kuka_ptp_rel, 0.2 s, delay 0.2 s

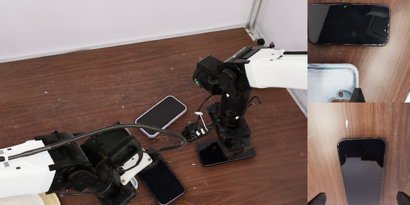R joints 29 97 65 -60 -1 -58, 245 -262 59, -5 -2 -100, 100 -5 -4, 92. L joints -68 108 77 -39 0 0, 160 5 69, 12 -32 -94, -93 -37 0, 1. Camera -124 2 705, 63 -14 -76, -22 -98 0

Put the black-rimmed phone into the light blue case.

R: PTP_REL {A1 0.09, A2 -0.25, A3 -0.11, A4 0.10, A5 0.07, A6 -0.02}
R: GRIP(92.8)
L: PTP_REL {A1 -0.06, A2 1.59, A3 -2.51, A4 3.94, A5 -0.10, A6 0.07}
L: GRIP(0.0)
